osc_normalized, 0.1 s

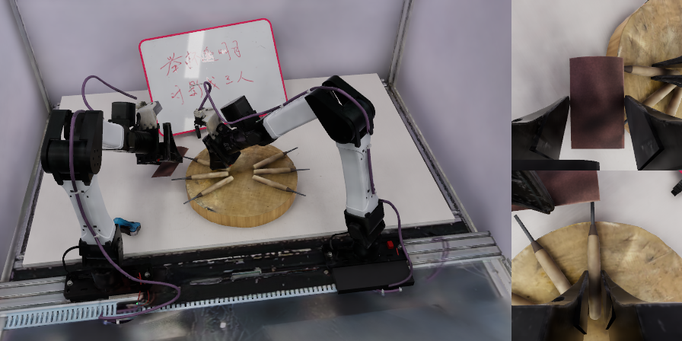R 321 37 63, 41 65 -64, 85 -53 0, 15. L 342 158 76, 53 -59 -61, -43 -81 40, 66. Camera -739 62 1041, 72 -10 -69, -13 -99 0

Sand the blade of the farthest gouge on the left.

[0.000, 0.000, 0.000, 0.000, 0.000, 0.000, 1.00, 0.008, -0.005, -0.007, 0.018, 0.003, -0.003, -0.09]
